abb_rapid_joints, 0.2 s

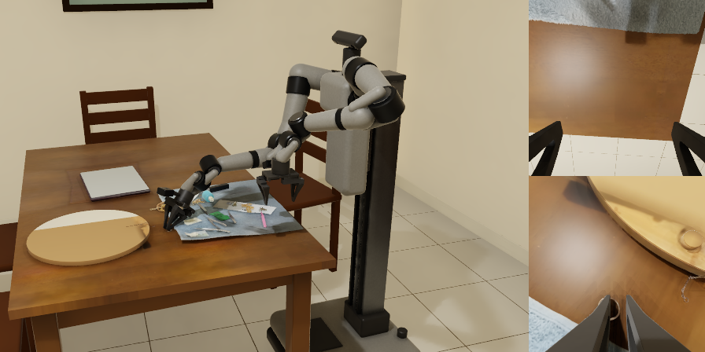R joints -9 -17 -2 -75 -34 41 -30, 631 -37 7, 61 32 -72, 47 -88 1, 13. L joints -55 73 -74 -141 -6 58 -57, 313 181 144, 2 0 -100, -100 -1 -2, 89. Camera 916 1697 819, -32 -88 -34, -94 34 0
T_ROB_R: MoveAbsJ [-9.2,-16.7,-1.7,-75.0,-33.9,41.0,-30.2], vmax, fine, tool0;
T_ROB_R: g_MoveTo 12.6;
T_ROB_L: MoveAbsJ [-55.1,72.9,-74.0,-141.0,-5.9,58.0,-57.4], vmax, fine, tool0;
T_ROB_L: g_MoveTo 89.0;

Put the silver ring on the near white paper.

T_ROB_R: MoveAbsJ [-9.1,-16.7,-1.5,-74.8,-33.8,40.4,-30.1], vmax, fine, tool0;
T_ROB_R: g_MoveTo 13.2;
